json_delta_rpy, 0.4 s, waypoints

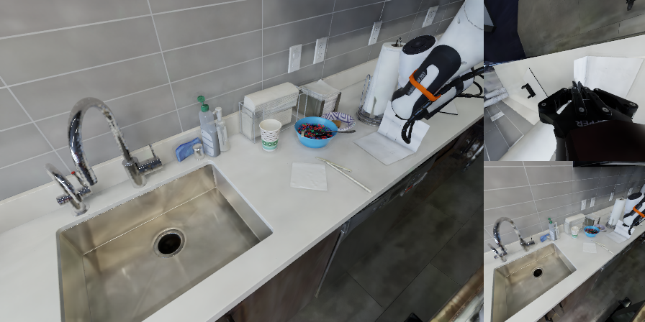R 503 -401 145, 1 -57 -83, 12 82 -56, 9. Camera 167 505 623, 66 -36 -66, -51 -86 -5

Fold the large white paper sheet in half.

{"arm": {"position": {"x": -3.4, "y": 68.8, "z": -16.7}, "rotation": {"roll": -7.4, "pitch": -0.6, "yaw": 2.2}, "grip": 0.00}}
